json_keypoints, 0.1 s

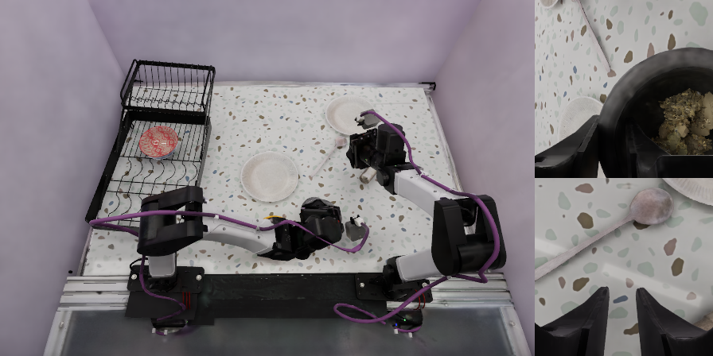R 377 -208 97, 78 32 -54, 38 -92 -1, 22. L 185 -104 115, 75 -51 -43, -62 -29 -73, 17. Camera -195 32 942, 49 1 -87, 4 -100 1
{"right": {"points": [283.8, -247.4, 161.9, 369.2, -189.2, 97.5, 385.1, -227.7, 97.2]}, "left": {"points": [95.6, -43.2, 166.6, 173.6, -109.8, 101.5, 196.7, -99.0, 129.0]}}

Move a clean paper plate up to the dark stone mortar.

{"right": {"points": [285.5, -248.3, 165.4, 373.3, -191.2, 103.4, 388.6, -229.5, 103.5]}, "left": {"points": [98.7, -39.4, 196.6, 178.2, -111.3, 141.8, 190.5, -106.3, 156.7]}}
